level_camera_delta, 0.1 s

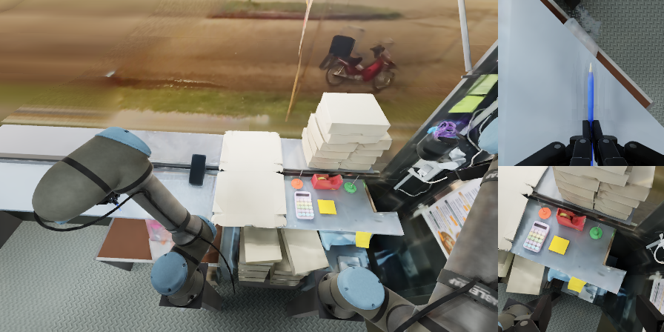R 580 436 325, -10 92 39, 95 -3 30, 87. L -679 913 491, 0 100 -1, -75 0 -67, 5. Camera 948, 0 78 62, 100 0 0

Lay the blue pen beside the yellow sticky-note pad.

R500500500500500500500 L527454500500513500495
